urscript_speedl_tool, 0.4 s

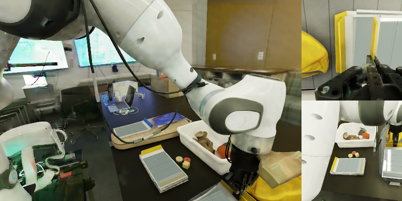R 230 408 336, -5 100 2, -93 -4 -36, 3. Camera 546, -2 29 96, 100 7 0

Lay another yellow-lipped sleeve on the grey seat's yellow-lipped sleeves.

speedl(in_tool([0.001, -0.026, 0.025, 0.01, 0.00, 0.00]), a=5)
rq_move(254)
